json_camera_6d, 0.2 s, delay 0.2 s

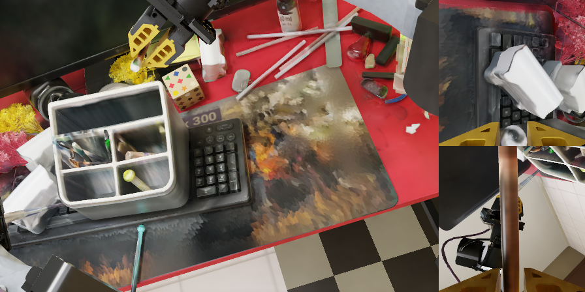R -101 -122 635, -69 65 33, 73 61 32, 10. L -332 111 702, -18 6 98, -23 -97 2, 13. Camera 735, -26 -47 -84
{"right": {"position": [-0.101, -0.122, 0.635], "rotation": [-0.004, -0.464, 0.886, 0.727, 0.607, 0.321], "gripper": 0.010}, "left": {"position": [-0.332, 0.111, 0.702], "rotation": [-0.957, 0.219, -0.190, -0.228, -0.973, 0.023], "gripper": 0.013}}

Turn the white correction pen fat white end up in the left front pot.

{"right": {"position": [-0.101, -0.122, 0.635], "rotation": [-0.004, -0.464, 0.886, 0.727, 0.607, 0.321], "gripper": 0.000}, "left": {"position": [-0.347, 0.110, 0.675], "rotation": [-0.972, 0.185, -0.142, -0.190, -0.982, 0.019], "gripper": 0.000}}
